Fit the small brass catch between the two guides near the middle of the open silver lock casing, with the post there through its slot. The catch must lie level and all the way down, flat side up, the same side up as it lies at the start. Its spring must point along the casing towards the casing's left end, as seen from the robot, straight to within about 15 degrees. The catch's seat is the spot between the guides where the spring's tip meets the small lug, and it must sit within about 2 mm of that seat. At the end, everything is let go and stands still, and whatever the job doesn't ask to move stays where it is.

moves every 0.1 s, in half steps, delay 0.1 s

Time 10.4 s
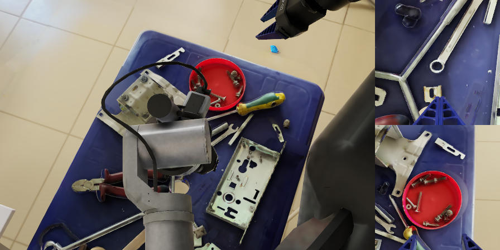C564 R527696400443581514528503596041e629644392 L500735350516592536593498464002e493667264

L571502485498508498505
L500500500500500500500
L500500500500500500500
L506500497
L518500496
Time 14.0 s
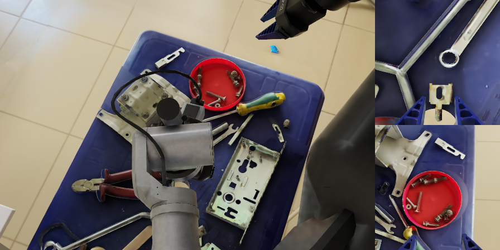C564 R527696400443581514528503596041e629644392 L494747350509595529596500472028e494667268

L498510502
L500508502
hold
hold
hold
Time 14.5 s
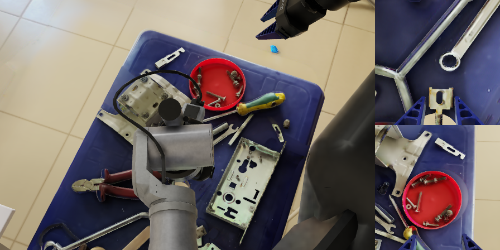C564 R527696400443581514528503596041e629644392 L493749350508595529596500472028e493666269

hold
L502500500500500500479
L500500500500500500479
L500500500500500500490
L500500500500500500491
L500500500500500500491
L500500500500500500491
L501480494
L501462490500502500490
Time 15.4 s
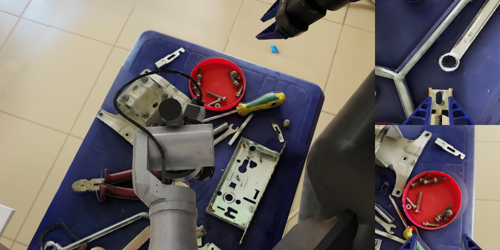C564 R527696400443581514528503596041e629644392 L494747350509595529596500472017e493666268

L523448488500508498490
L545442487500510498490
L563460489500510498490
L567482491500510498490
L563490491500508498490
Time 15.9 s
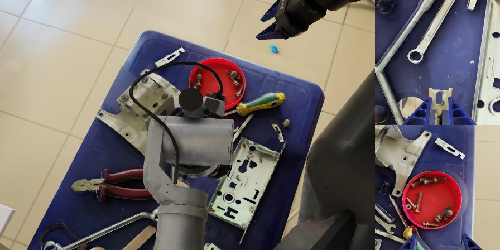C564 R527696400443581514528503596041e629644392 L505737347512595527593498464017e493666266

L556496494500508498490
L548502495500506498490
L538504494500504498490
L532504495498504498490
L518502498
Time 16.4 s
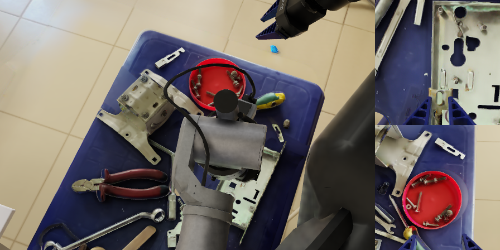C564 R527696400443581514528503596041e629644392 L516737346515595526591497459017e496668266

L512508499
L508514497500502502490e490496499
L512512497e490496501
L506510495
L506510497
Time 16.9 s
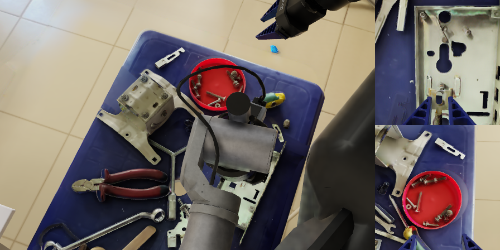C564 R527696400443581514528503596041e629644392 L519739345515595526591497458017e496668266

L506508497
L504510498
L500512500
L500508498e490496503
Le490496503
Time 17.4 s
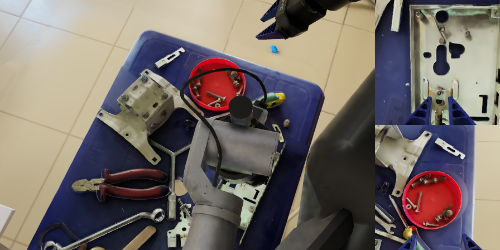C564 R527696400443581514528503596041e629644392 L520741345515595526591497458017e497668266

L496500498
hold
hold
L498504498
L498508498
L498510498
